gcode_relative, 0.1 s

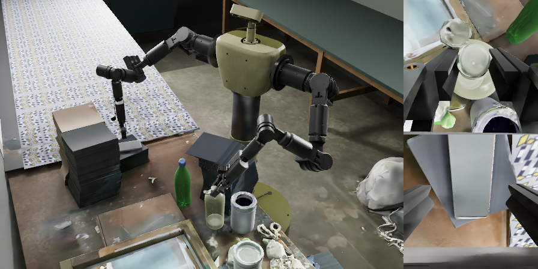R 448 -442 176, 0 0 -100, -53 -85 0, 76. L 527 242 252, 31 -44 -84, -79 -61 3, 31. Camera 1502 1047 1385, -61 -55 -56, -67 74 0

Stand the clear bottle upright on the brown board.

T1 G91 G1 X0.0 Y0.0 Z0.0 A0.0 B0.0 C0.0 S77.6
T2 G91 G1 X7.8 Y-10.8 Z17.9 A0.0 B0.0 C0.0 S0.0
